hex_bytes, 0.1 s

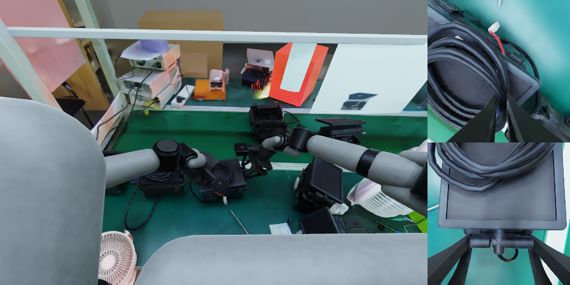R 125 586 423, -49 87 -8, -15 1 99, 59. L -22 565 372, 18 97 15, -71 23 -67, 11. Base. Camera 713, 1 72 70, 100 -1 0

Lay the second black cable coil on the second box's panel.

800800800800800800CC98048027FE7F77FE801FFF800800800
